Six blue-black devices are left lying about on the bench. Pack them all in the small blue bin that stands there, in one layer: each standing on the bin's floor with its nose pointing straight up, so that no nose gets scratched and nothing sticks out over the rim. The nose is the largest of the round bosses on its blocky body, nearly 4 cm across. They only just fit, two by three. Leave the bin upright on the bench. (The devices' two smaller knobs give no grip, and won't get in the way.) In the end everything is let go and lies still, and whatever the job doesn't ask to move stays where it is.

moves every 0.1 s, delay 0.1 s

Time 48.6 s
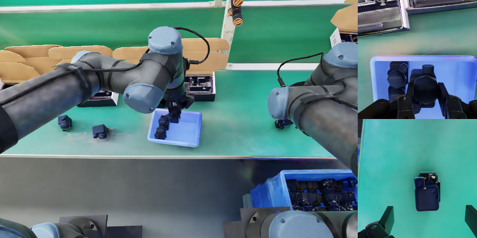C563 R594677336500600499480501598087 L488663340500600500599500484032

R499504501500499500475 L500505500
R499508501500499500475 L500509500
R499512501500498500477 L500513500
R499512501500498500494 L500512500
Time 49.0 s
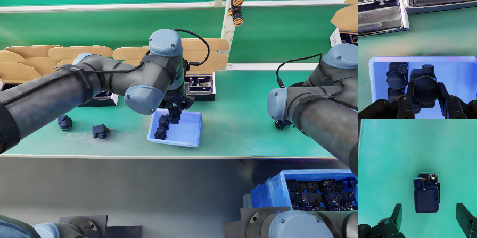C563 R594679336500600499479501598065 L488665340500600500599500484032

R499513501 L500513500
R499513500 L500513500
R500513500 L500513500
R500512500 L500513500
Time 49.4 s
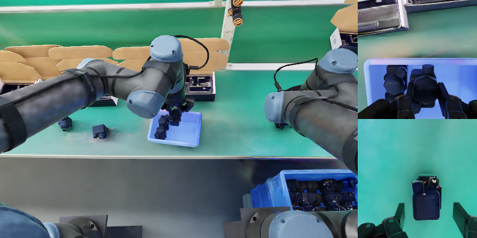C563 R594683336500600499478501597062 L488670340500600500599500484032

R500511500 L500512500
R500509499 L500513500
R500506499 L500512500
R500504500 L500513500
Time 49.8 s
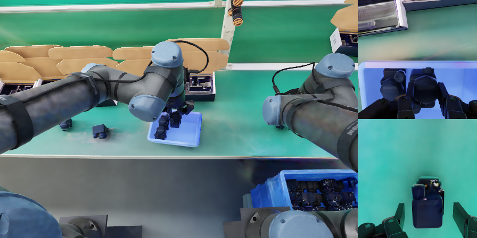C563 R594687336500600499478501597062 L488675340500600500599500484032

R500500500501500500460 L500512500
R500498500501500500460 L500513500
R500496500500500500460 L500511500
R500495500500500500460 L500509500
